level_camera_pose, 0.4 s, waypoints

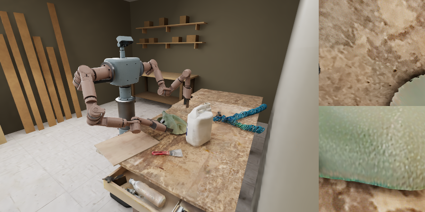R 72 624 1175, 74 47 49, 56 -1 -83, 82. L 269 546 1527, 0 100 -1, 11 -1 -99, 82. Camera 662, 0 34 94, 100 0 0
R518656544574547549556499417082 L567637632500600499511499401082

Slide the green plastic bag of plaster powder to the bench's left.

R534656558571547552559500420082
